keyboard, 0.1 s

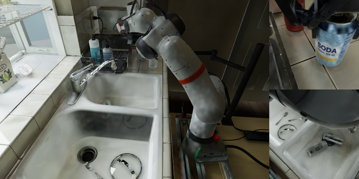R 58 551 1255, 21 95 24, 83 -4 -55, 65. Camera 657, 0 60 80, 100 0 0

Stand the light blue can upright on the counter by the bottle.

> f3 x1
